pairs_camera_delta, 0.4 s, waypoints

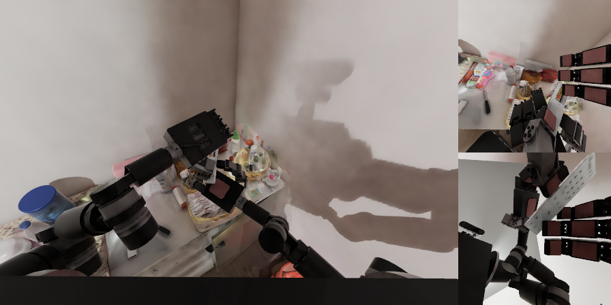R -67 41 628, -12 -99 4, -98 12 -16, 14, tips -24 91 163, -23 132 160, -38 118 105, -36 140 83. L -79 11 618, 59 52 62, 6 74 -67, 60, tips -24 -98 158, -16 -160 172, -29 -180 146, -28 -199 119. Base. Camera 862, 1 -68 -73

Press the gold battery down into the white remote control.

R: position x=+0 y=+0 z=+0 grip=-2 thumb thumb_x=+0 thumb_y=+0 thumb_z=+0 index index_x=+0 index_y=+0 index_z=+0 middle middle_x=+0 middle_y=+0 middle_z=+0 ring ring_x=+0 ring_y=-1 ring_z=-1 | L: position x=+2 y=+0 z=+0 grip=-1 thumb thumb_x=+1 thumb_y=+0 thumb_z=+0 index index_x=+0 index_y=+0 index_z=+0 middle middle_x=+0 middle_y=+0 middle_z=+0 ring ring_x=+0 ring_y=+0 ring_z=+0 | base forward=+0 left=+0 turn_left=+0.0
